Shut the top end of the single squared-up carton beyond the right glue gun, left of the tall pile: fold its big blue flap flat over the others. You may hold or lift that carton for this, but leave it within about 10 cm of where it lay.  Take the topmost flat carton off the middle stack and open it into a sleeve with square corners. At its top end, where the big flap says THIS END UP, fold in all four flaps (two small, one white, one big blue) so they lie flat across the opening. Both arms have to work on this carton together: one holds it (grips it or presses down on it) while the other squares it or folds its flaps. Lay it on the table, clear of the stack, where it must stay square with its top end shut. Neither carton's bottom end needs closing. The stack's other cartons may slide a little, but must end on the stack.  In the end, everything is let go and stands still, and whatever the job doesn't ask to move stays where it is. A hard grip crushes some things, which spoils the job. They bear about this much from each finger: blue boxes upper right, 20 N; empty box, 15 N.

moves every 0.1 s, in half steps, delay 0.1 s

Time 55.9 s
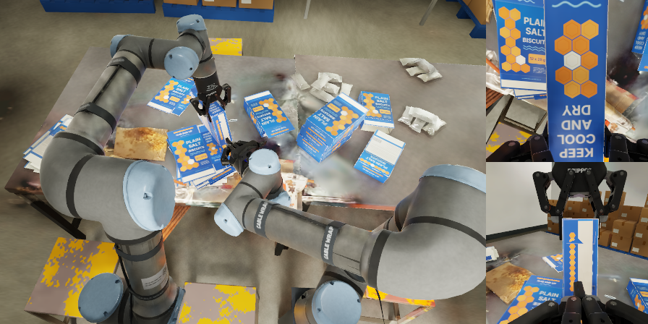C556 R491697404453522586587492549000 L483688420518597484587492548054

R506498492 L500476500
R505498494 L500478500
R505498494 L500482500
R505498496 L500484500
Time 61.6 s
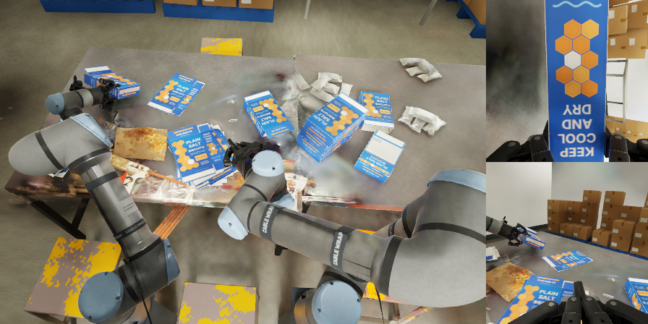C556 R493695402453522586587492549000 L362738508543547577523412541054

L498504499
hold
hold
hold
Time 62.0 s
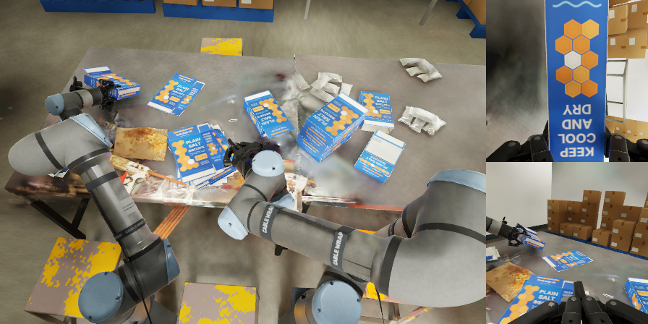C556 R493695402453522586587492549000 L362738508543547577523412541054

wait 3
L500502500
L500504500
L500508500
L500510500
L500510500
L500510500
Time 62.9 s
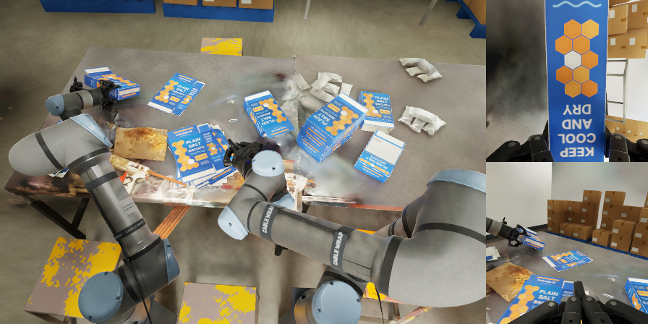C556 R493695402453522586587492549000 L362739508543547577523412541054

L498508499
L498508499
L498508499
L498508499
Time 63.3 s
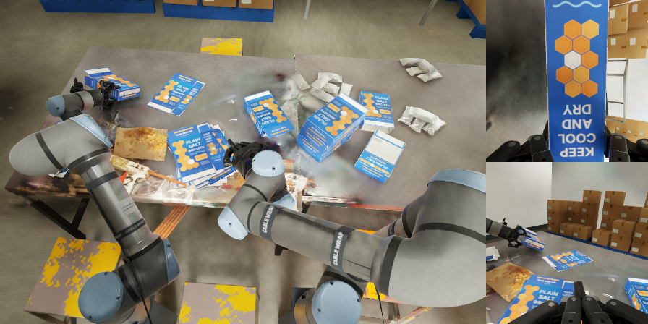C556 R493695402453522586587492549000 L361740508543547577523412541054

L500508500
L500508500
L500508500
L500508500
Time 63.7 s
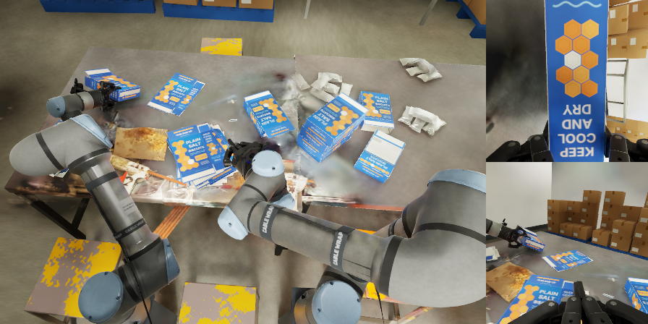C556 R493695402453522586587492549000 L361741508543547577523412541054

L500508500
L500508500
L500506500
hold
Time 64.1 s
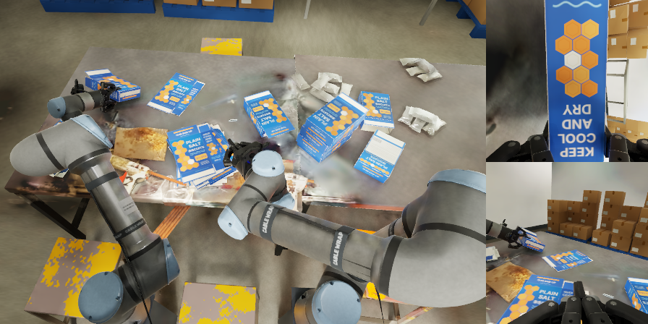C556 R493695402453522586587492549000 L361742508543547577523412541054

hold
hold
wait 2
L500498500500498500517
L500498500500498500517
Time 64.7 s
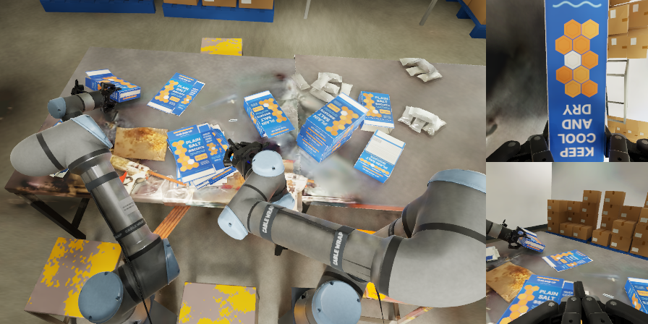C556 R493695402453522586587492549000 L361742508543547577524412541054

L500500500500498500517
L500500500500498500517
L501500498500500500517
hold
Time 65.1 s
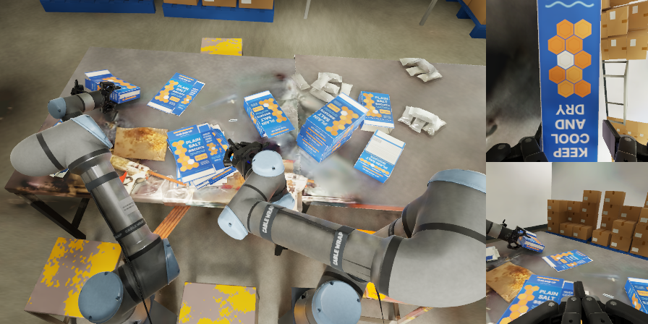C556 R493695402453522586587492549000 L361742508542547578523412541070

hold
hold
hold
hold
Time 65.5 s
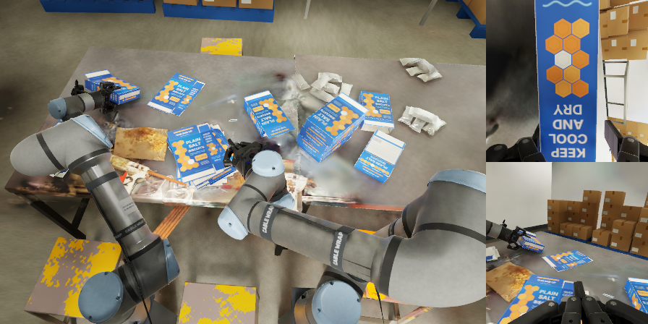C556 R493695402453522586587492549000 L361743507542547577523412541070

hold
hold
hold
L497510496
